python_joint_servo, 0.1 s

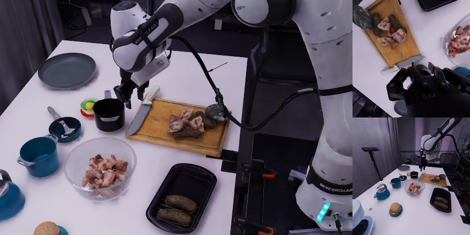R joints -15 30 -6 -107 3 138 6, 594 -238 165, 0 -2 -100, 50 87 -2, 52. Camera 260 712 970, 15 -74 -66, -98 -20 0
arm.servo_j([-0.270, 0.517, -0.113, -1.871, 0.059, 2.403, 0.113])
arm.gripper.move(0.052)

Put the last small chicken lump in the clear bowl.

arm.servo_j([-0.291, 0.478, -0.118, -1.912, 0.093, 2.396, 0.130])
